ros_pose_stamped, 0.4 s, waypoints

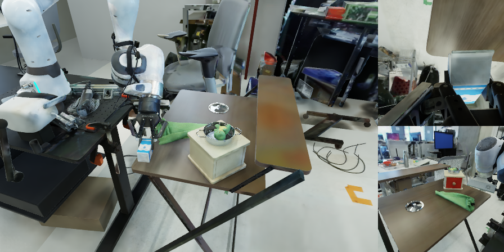R 535 -157 66, 16 -63 -76, 97 25 -1, 37. Camera 865 -683 574, -26 77 -58, 95 32 0
pose: {position: {x: 0.5346, y: -0.1575, z: 0.0656}, orientation: {x: 0.571, y: 0.743, z: -0.217, w: 0.272}}
gripper: {position: 0.0367}

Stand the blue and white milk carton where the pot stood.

pose: {position: {x: 0.5299, y: -0.0375, z: 0.1099}, orientation: {x: 0.639, y: 0.758, z: -0.061, w: 0.111}}
gripper: {position: 0.0002}
